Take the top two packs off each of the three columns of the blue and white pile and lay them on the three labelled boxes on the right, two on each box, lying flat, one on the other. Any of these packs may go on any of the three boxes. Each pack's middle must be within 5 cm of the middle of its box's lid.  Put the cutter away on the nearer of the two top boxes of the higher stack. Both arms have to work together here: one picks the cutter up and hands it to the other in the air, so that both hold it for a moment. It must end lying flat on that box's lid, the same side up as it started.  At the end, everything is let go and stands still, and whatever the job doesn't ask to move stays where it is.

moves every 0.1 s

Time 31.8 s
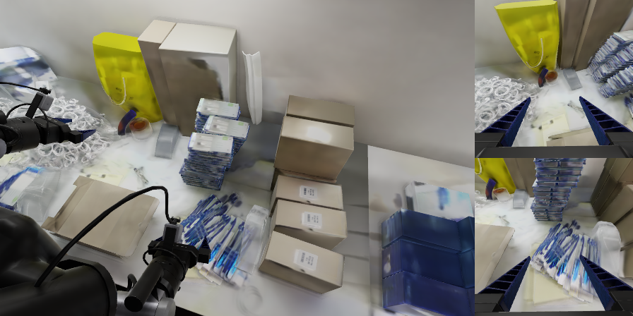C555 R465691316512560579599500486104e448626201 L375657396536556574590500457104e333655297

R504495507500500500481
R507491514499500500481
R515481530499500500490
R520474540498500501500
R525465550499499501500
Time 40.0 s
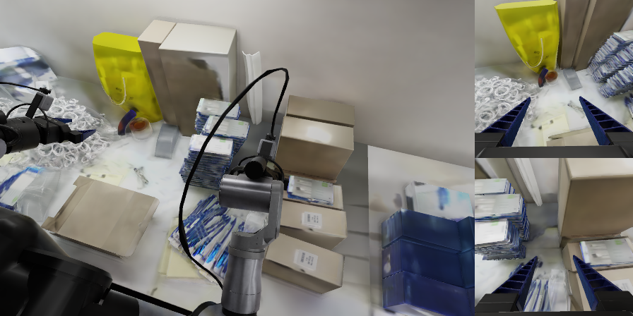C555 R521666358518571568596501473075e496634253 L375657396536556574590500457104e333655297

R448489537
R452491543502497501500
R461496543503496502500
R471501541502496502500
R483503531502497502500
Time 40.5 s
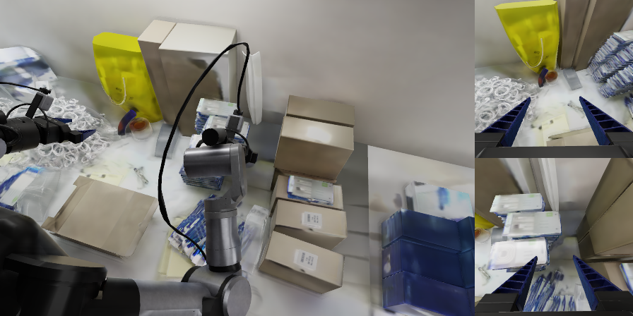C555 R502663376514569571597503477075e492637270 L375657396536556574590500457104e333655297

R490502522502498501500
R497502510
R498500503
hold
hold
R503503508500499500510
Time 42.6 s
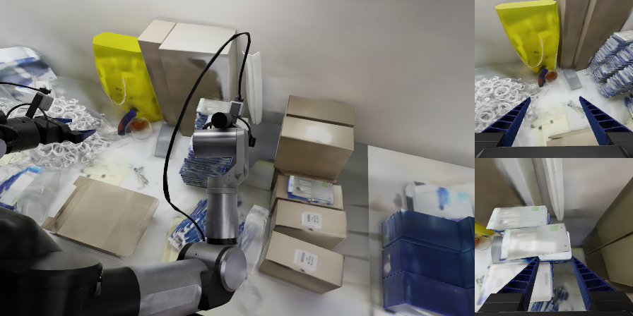C555 R502666393511567573598505481064e490634282 L375657396536556574590500457104e333655297

R498496487500500500486
R498494485
R498492486
R499494492
R501497497
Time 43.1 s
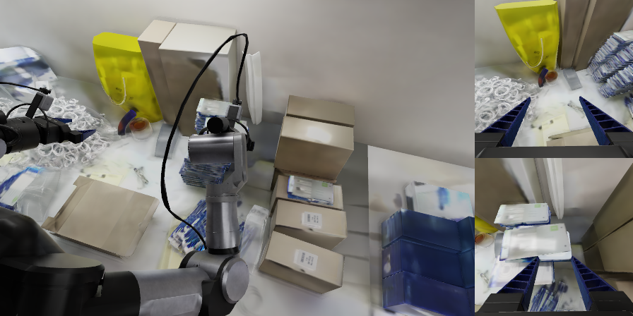C555 R500663387511567573598505481064e491635277 L375657396536556574590500457104e333655297

hold
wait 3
R500500491499501499490
R500499483
R502498468499503499490
R503497456498505499490
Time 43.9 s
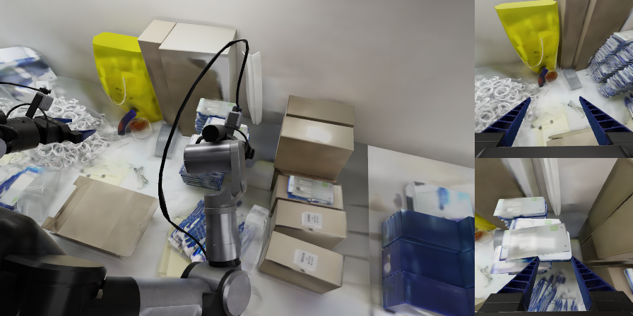C555 R501663377514569571597504477064e492637270 L375657396536556574590500457104e333655297

R510499447497505498490
R517499444498504498490
R530503446498503498490
R539505451
R548508458
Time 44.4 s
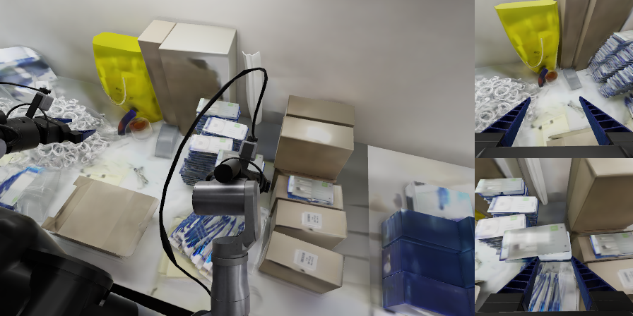C555 R514664351518571568596501474064e494635247 L375657396536556574590500457104e333655297

R552509463
R556511465
R556511465500501500490
R556511464
R556511464499501500490
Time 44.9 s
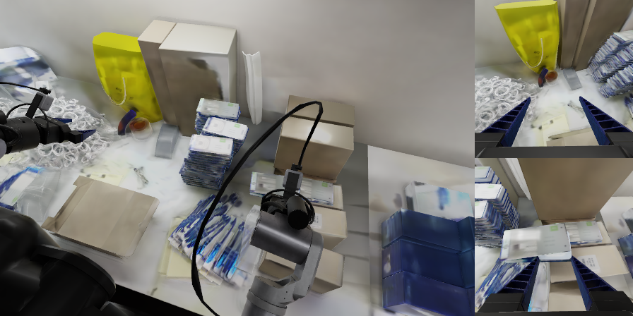C555 R541669333518570569597500475064e496629233 L375657396536556574590500457104e333655297

R555514465
R554517466500501500490
R548522469
R542523473
R526521484
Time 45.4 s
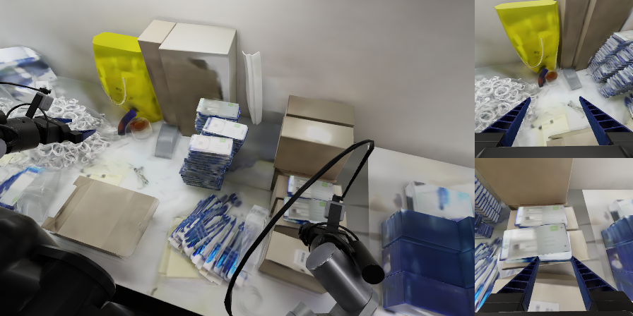C555 R564678318518571568597500475064e499625233 L375657396536556574590500457104e333655297

R514518492
R504511498
R500505499
hold
hold
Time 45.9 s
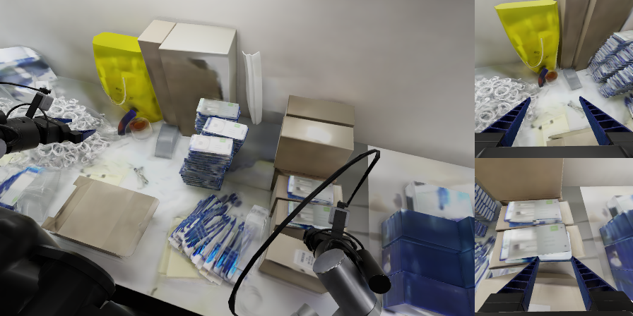C555 R566682317518571568597500474064e499626234 L375657396536556574590500457104e333655298

R500500501500500500514 L500504501496501502460
R500500501500500500511 L499507502493503505460
R497494495500500500508 L498511505487506509460e479486546
R495488489 L498517506482507513460e476477560
R481484502 L497520509479509516469
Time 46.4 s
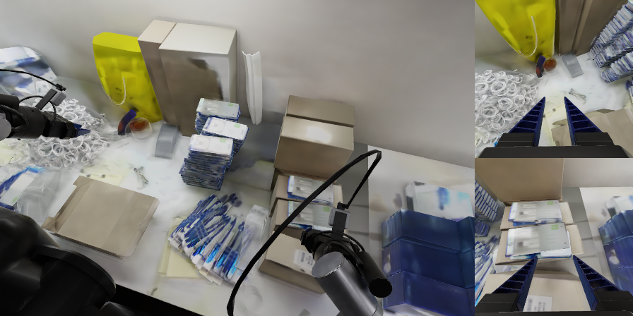C555 R564678316519571568596500473075e498625232 L374664397532577556586502448035e328648316

R467483519 L498523508476510516485
R455484534 L498524508474508516500
R451486539 L500528506473506516500e507453556
R448486542500499500500 L506533503478492510500e514467537
R449484543 L511537500483478506500
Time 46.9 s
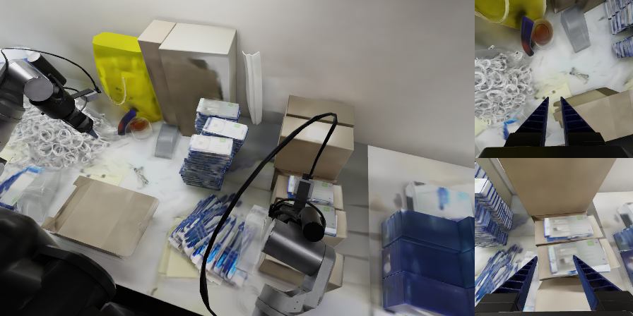C555 R544672331519571568596501472075e496627231 L374677400515597519583498444027e332632340

R448484544 L518537494488473501500
R448484544500499499500 L520532494492470498500
R449485544 L519532493494469497500e512505496
R450485544 L519531494495470497500e510505496
R453487547 L517531494495471498500
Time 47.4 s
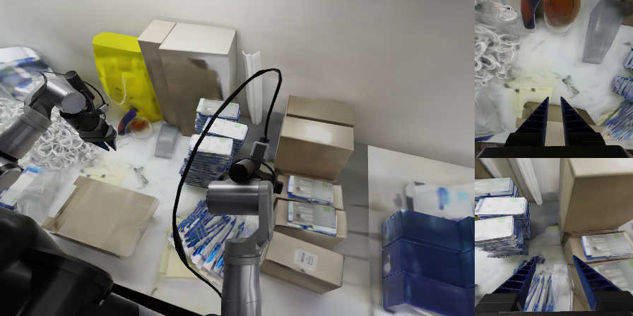C555 R517664355520571567596500471075e498632249 L385696396510599510599490503027e343634339

R455489551501498501500 L519531493495470497500
R460493555501496502500 L519531493495469497500
R466497556501495501500 L518532492494469497500
R473501559501495502500 L517529492495472497500e510501498
R476503561501495503500 L516525495496474497500e507499500
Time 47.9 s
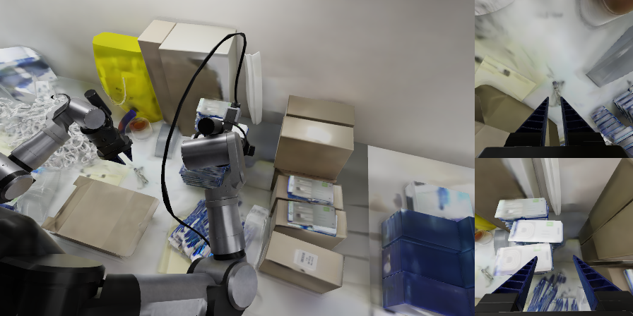C555 R499662384512570570598504479075e494632276 L395711393511599507581487557027e352636336

R481504556501495502500 L510519497497482499500
R483504552501495502500 L507513496498489499500
R489504537500497501500 L504506499499495499500
R492502525500498501500 L501503500
R497502511 L501500500
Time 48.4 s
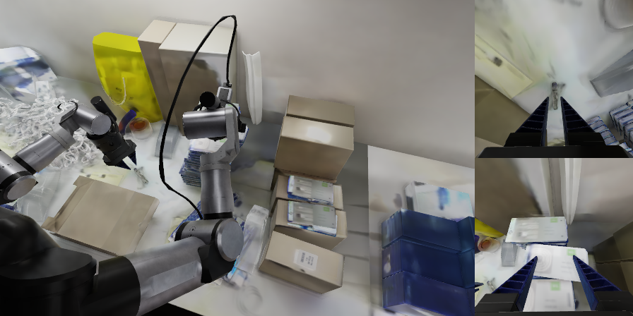C555 R492663404506569572599507485075e488628293 L397716392511599506572488568027e354636336

R499501503 L502499501e496498503
Le495498503
L498499502
hold
hold
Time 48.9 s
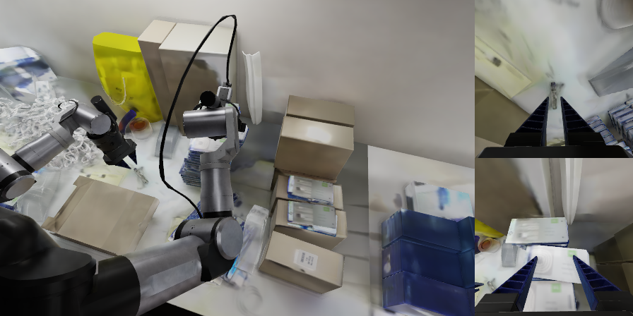C555 R492663404506569572599507485075e488628294 L397716393512599506573487568027e353635337

hold
hold
hold
hold
hold
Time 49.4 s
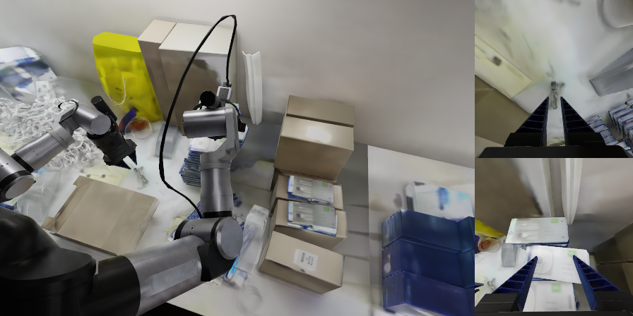C555 R492663404506569572599507485075e488628294 L397716392511599506572488568027e353635337

R501504507500500500510 L501506500
R502507514501501500510 L501511500500499500500
R502506516500501500506 L502518498
R503503517 L502521499500499500500
R503499517 L501518498
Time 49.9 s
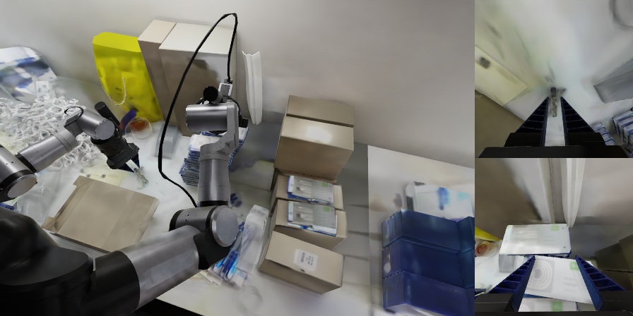C555 R493665412506569572599507485084e485626299 L398723393512599506571487569027e355634337

R503500514 L501513498
R502500508 L502506499
R501500502 Le499497504
Le497497503
L497500502
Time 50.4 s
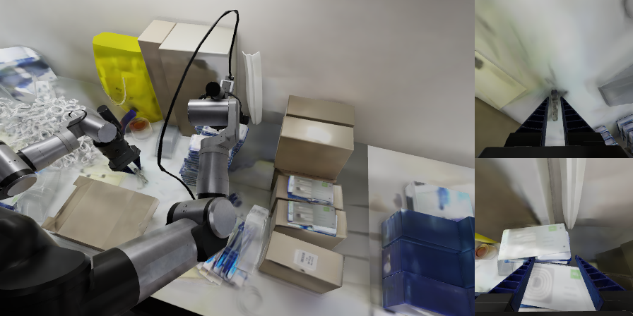C555 R494665414506569572599507485084e484623302 L398726392512599506571487569027e356633338

hold
hold
hold
hold
hold
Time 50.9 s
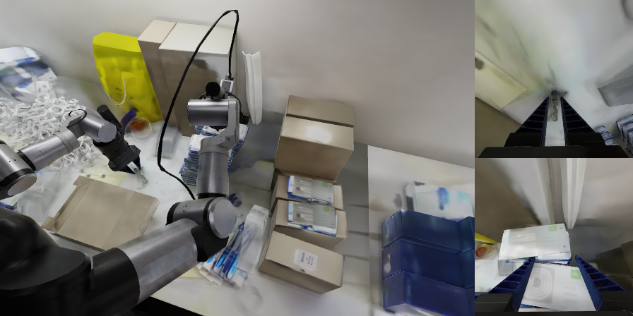C555 R493665414506569572599507485084e484623302 L398726392512599506571487569027e356633338

hold
hold
R500500500500500500465 L500500500500500500480
R500500500500500500465 L500501500500500500480
R500500500500500500479 L500501500500500500491
R500500500500500500486 L500501500500500500494
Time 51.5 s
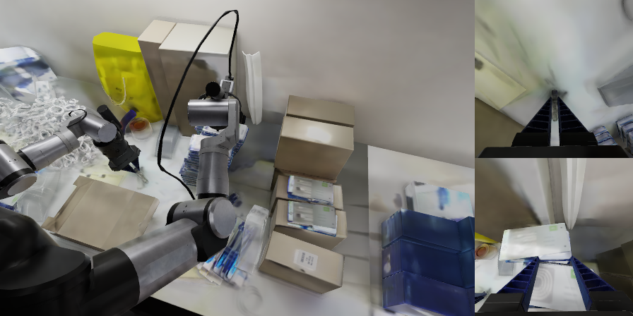C555 R493665414506569572599507485064e484623302 L398726393512599506571487569014e356632338

R499498494500500500486 L500494499500500500494
R498496487500500500486 L499487499500500500494
R499493485 L499483500
R500491487 L500484500
R501493493 L501491500e493498503
